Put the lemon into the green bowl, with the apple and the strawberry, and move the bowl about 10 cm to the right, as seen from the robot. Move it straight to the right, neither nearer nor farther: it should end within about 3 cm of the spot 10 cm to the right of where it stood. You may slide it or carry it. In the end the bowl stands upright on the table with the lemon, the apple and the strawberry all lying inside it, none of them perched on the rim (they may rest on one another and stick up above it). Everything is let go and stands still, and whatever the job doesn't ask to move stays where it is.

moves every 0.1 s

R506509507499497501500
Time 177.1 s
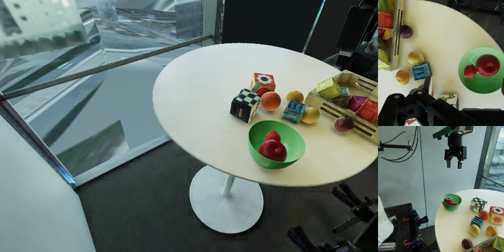C547 R576547337522597505430520431087e635462240

R511518515499494502500
R518527523498491503500
R523533529498490504500
R524534530498489504500
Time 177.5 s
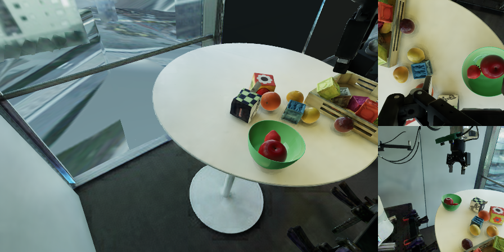C547 R580555342519598505435516426087e635462243

R524534530498488504493
R523533529498488504493
R522532528498488504494
R521533528498488504500
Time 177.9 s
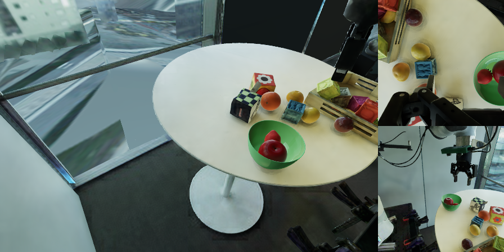C547 R588565351515599505443512419080e634462248

R521533529498488505500
R520533528498488505500
R519534528497488505500
R518535527497488506500
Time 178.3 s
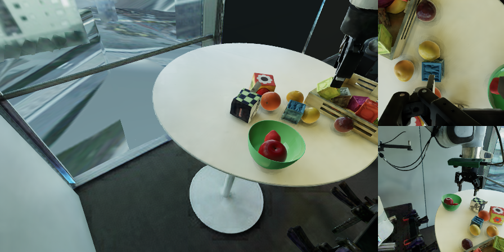C547 R595575359511599504452509413080e632463255

R517535527497488506500
R516537527497488506500
R516537528497488506500
R515537528497489506500
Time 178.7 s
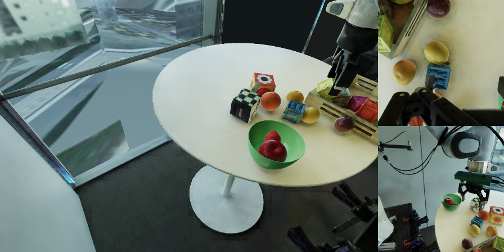C547 R601586365506600502462504408080e629465263

R514538529498489506500
R513538529498490505500
R511537527498491505500
R507528523499493504500
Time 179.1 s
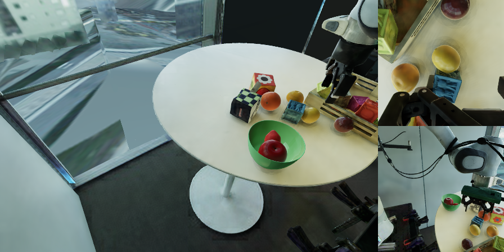C547 R605597370502600500470500404080e626468273

R504524519500495503500
R502520516500497502500
R500518513
R500516512
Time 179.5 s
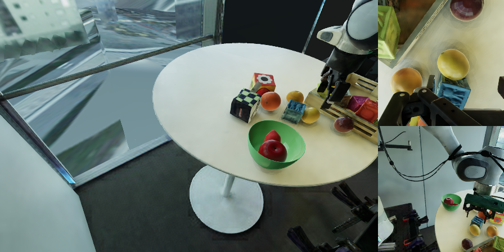C547 R607604373502600499473500404080e625471279

R500513511
R500511511
R500509510
R500508510
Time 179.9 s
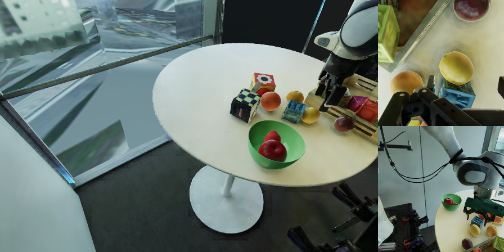C547 R607608374502600499473500404080e624472281

R500509509
R499508509
R499505508
R498502508
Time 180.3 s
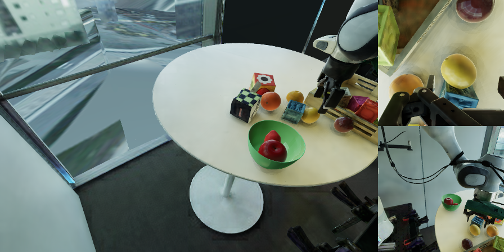C547 R608611374502600499473500404080e623473283

R497500508
R497499507
R497499507
R498500506
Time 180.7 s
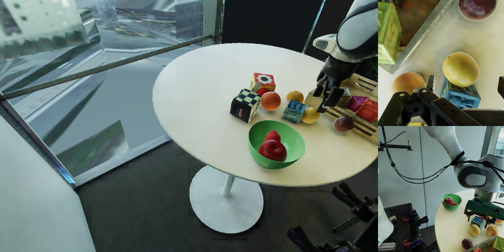C547 R607610376501600499473500404080e623474283

R499500504
R499501502
hold
hold
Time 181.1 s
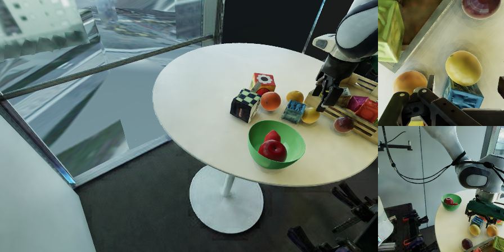C547 R607611377500600500474500404080e623474284

hold
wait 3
R501512499
R501525499
R501537498
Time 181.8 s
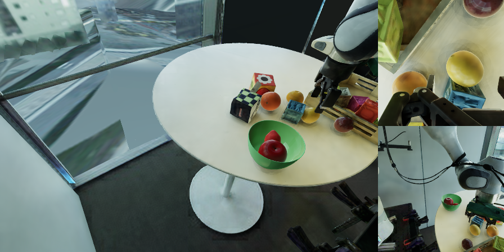C547 R607613377500600500474500404080e622475286

R501545497
R501540497
R500531497
R500519499
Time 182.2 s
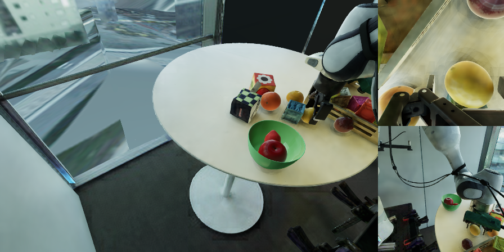C547 R607625376500600499473500404080e620480292

R499510500
R499503501
hold
hold
hold
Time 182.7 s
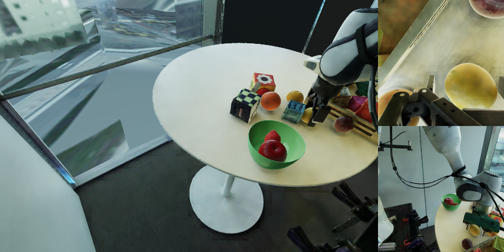C547 R607627376500600500473500404080e620481293

R500500500500500500460
R500500500500500500460
R500500500500500500460
R500500500500500500460
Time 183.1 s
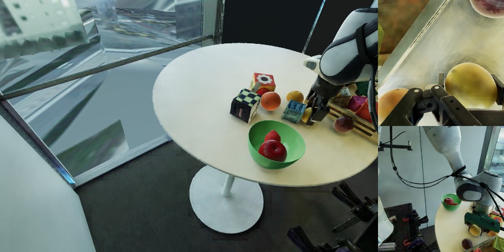C547 R607627376500600500474500404057e620481293

R500501500500500500460
R500501499500500500460
R502490498500500500460
R504480497500500500460
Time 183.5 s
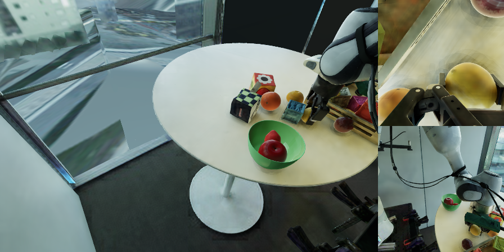C547 R607626376500600500474500404056e620480292

R505457495
R506436491
R498424481499508500490
R490419472499516499490
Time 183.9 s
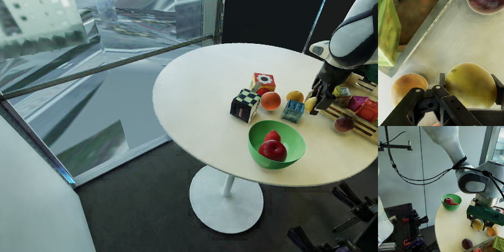C547 R606613377498600501470500405056e622476286

R480436464499521498490
R472456459499521497490
R469473458498520496490
R468488460498520496490
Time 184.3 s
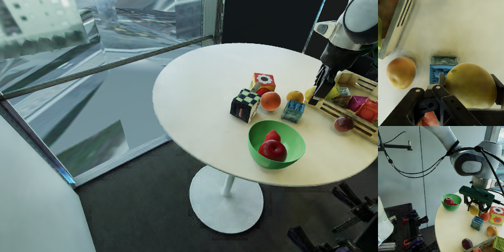C547 R595600370497600501452499412056e624469275

R468495463498521496490
R469498465499521496490
R468498467499521496490
R468497468500520496490
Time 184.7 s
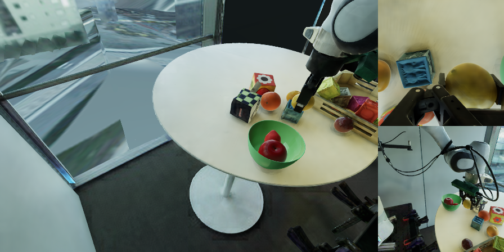C547 R582600362497600499436498423056e622468272

R468497469500520497490
R467497470501520497490
R468497471501520497490
R470497473501520497490
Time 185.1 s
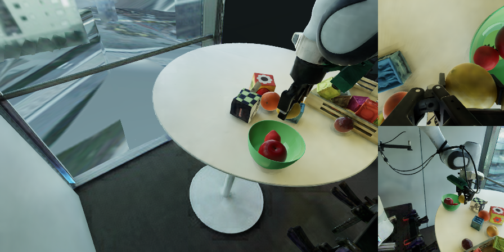C547 R570601354498600498423497437056e619468270

R480497479502515497490
R484497482502513497490
R488498486502512497490
R490498487502511497490
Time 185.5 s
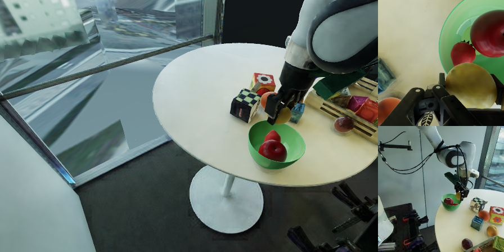C547 R562601349498600498416497447056e617468269

R491498489502510497490
R493499490502508497490
R495499492502507497490
R496499494502506497490
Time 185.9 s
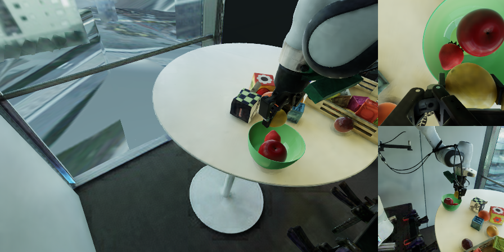C547 R558601347498600498412497452056e616468268

R496499495502506497490
R496500495502506497490
R496500495502506497490
R498500497502504497490
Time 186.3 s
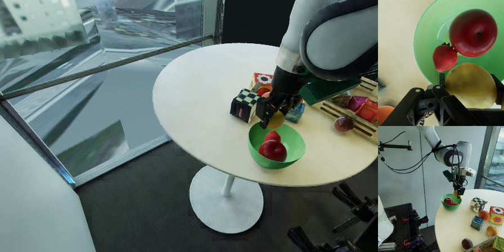C547 R556601345498600498410497456056e616468268

R500500498502503497490
R502500500502503497490
R503500501502502497490
R503500501502502497490
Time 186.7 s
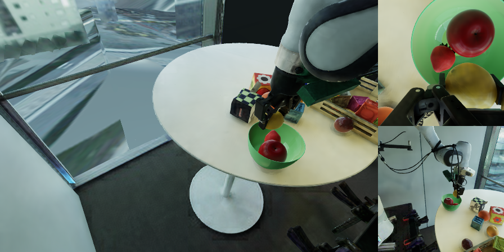C547 R556601345498600498410497457056e616468268

R503500501502502497490
R503500500502502497490
R502500500
R502500500
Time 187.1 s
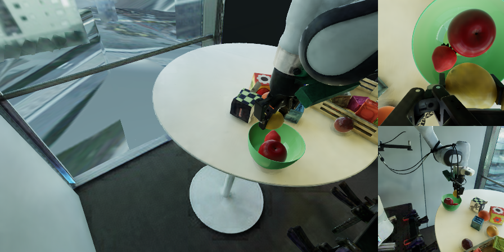C547 R556601345500600500409500458056e616468268

R502500500
R503500501
R502500500
hold
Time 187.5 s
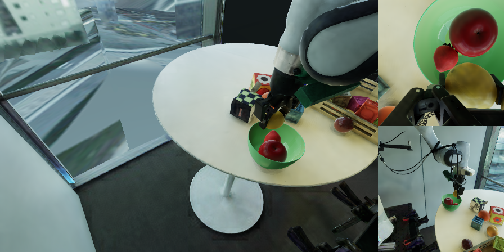C547 R556601345501600500409501459056e615468268

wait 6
R500508500
R499516500
R498524500
R498529501
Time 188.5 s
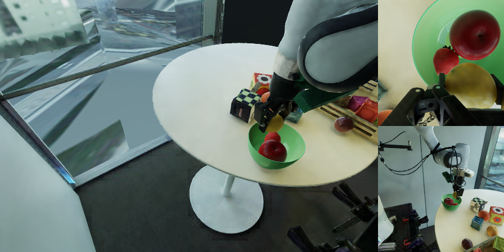C547 R557605345501600500409501458056e614469269

R497527501
R497522501
R497514502
R496508502
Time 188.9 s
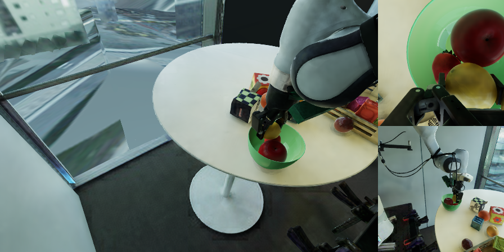C547 R557611344501600500409501458056e612471272

R496504502
R496501502
R496501502
R496501502
R496501502500500501514
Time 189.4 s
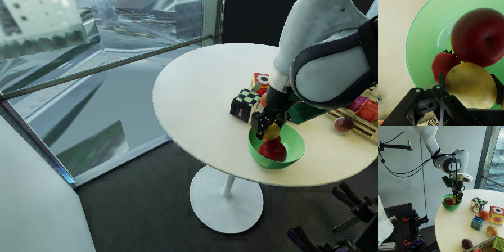C547 R557612345501600500409501458056e611471273

R497501501500500501511
R497501501500500501511
R497501500
R499491498
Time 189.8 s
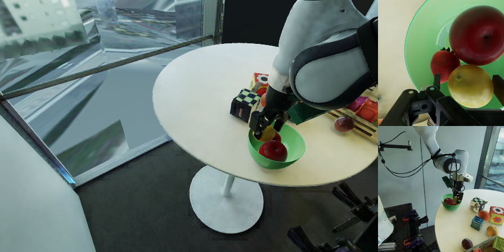C547 R556612345501600501409501458067e611471273

R500480496
R510466494498500503500
R520453491497501504500
R535460491496501506464
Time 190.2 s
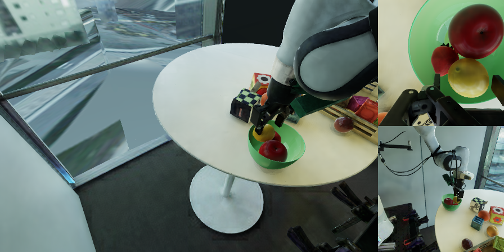C547 R557606346498600501409499459065e614470270

R544471490495500508464
R547485489495500508467
R540493488495499506477
R532497489496499505487
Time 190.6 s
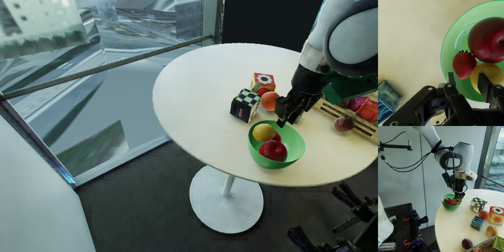C547 R568602346492600497409492460032e621467266

R524497490497499505500
R519497491497499505500
R517496492498499504500
R516496493498499504500
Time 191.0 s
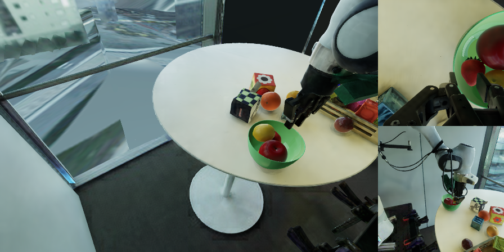C547 R573603346489599495409488461030e622466265

R515495494498499504500
R515495494498499504500
R515495494499499504500
R513494493499499504500
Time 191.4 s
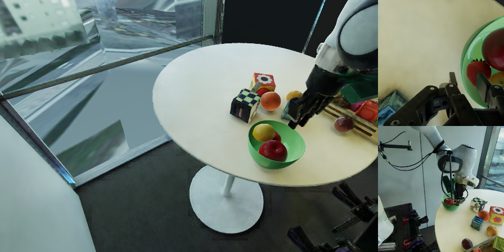C547 R576604346488599494409486461030e623466266

R510494492499499503500
R507493492
R505493493
R504493493
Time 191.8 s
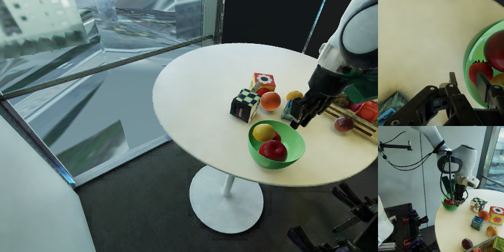C547 R577603346487599494409486461030e624466265

R504493493
R505494493
R504495495
R503497496
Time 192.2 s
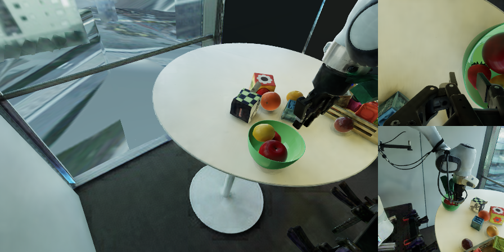C547 R578602345485599494410484460030e625465263

R501499498
hold
hold
R499502501
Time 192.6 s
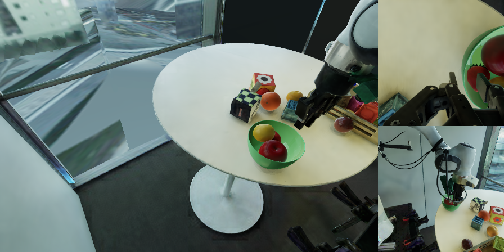C547 R578602344485599493410484460030e626465263

R499502501
R499501502
R499501502
R499501502
R499501502
R499501502
R499501502
R499501502
R499501502
R499501502
R499501501
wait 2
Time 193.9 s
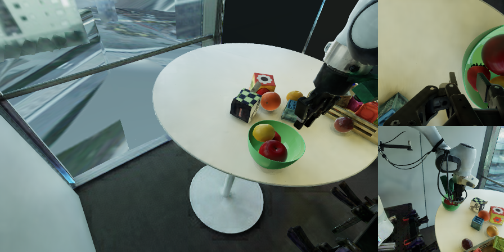C547 R578602344485599493410484460030e625465263

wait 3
R498508500
R497517500
R496524499
R494529501
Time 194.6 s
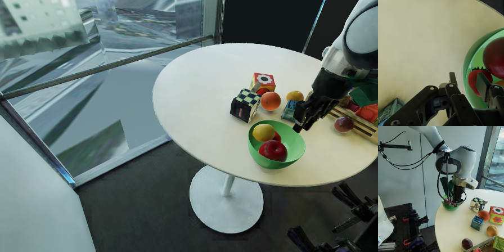C547 R578605343485599491410483461030e624466265

R493526502
R494522503
R494515504
R495509504503499501500
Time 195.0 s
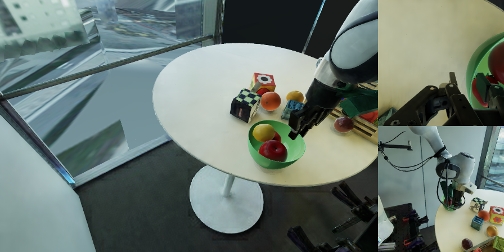C547 R577612343486599491410483461030e621468269

R496505504503500501500
R496502504503500501500
R497501503503500501500
R497501503503499501500
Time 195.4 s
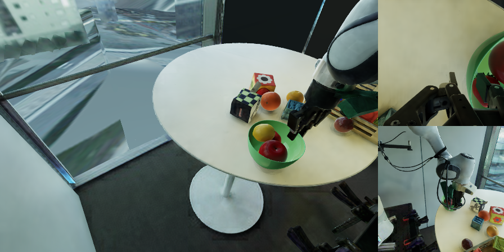C547 R577612343485599491409483461030e620468270

R497502503503499501470
R498502501502499500470
R499502500502500500473
R500502499501500500483
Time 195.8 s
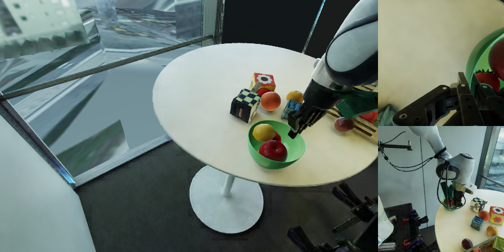C547 R576612344485599493410483460005e620468270

R501501498500500500493
R502501498
R507498501
R512495504
R523494511
R533493518
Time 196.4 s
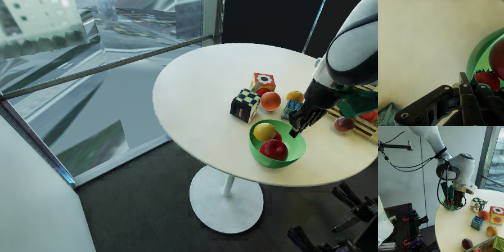C547 R578612346485599494410483460003e620468271

R542493524
R546493528
R535493522
R530495521
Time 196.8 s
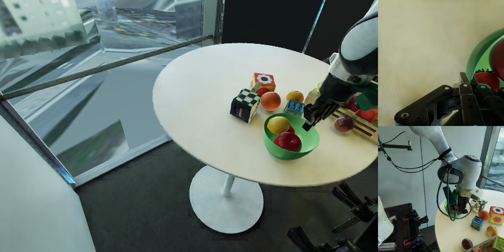C547 R590612352484599495409484461003e623468272

R527497521
R524499520
R522501518
R516500513
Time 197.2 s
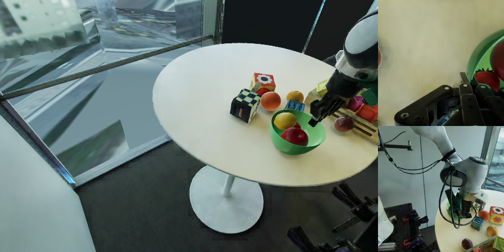C547 R596613356484599495410484460003e624469274

R510500509
R506500505
R504500504
R504501504498500499528
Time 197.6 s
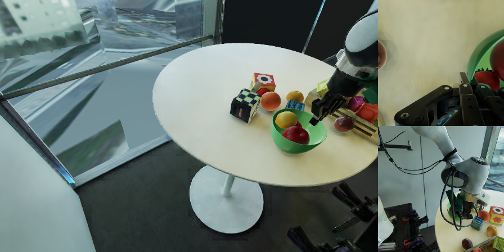C547 R597613357484599495410484460004e624469275

R504501504498500499528
R504501503498499499525
R503499502498499500515
R503490502499499500506
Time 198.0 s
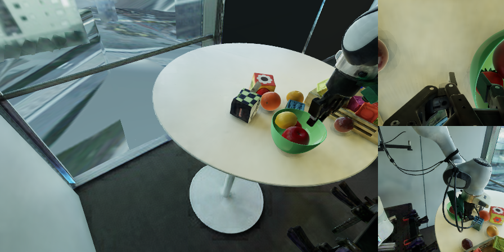C547 R598613358485599493410483460031e624470276

R504481502
R506466502
R507453500
R508439499
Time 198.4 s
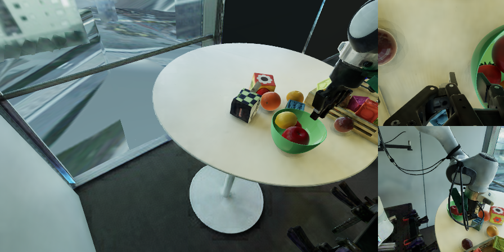C547 R600607360485598492411483459030e626469274

R509431498
R508435496501502499540
R507442495501503499540
R504462493501503499540
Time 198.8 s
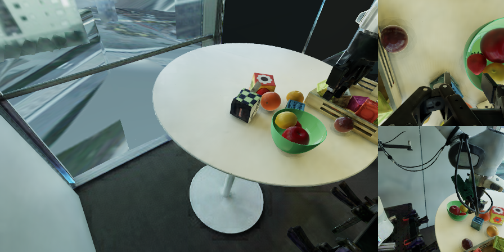C547 R602589362484598492411482458047e630465265

R502480493501503499540
R501492493501502499536
R501498493500502498527
R501499493500502498517
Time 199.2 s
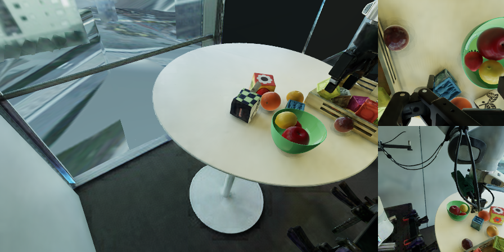C547 R602586362484598493411482459084e632464263

R500499493500502498508
R499499494
R498498494
R498498495
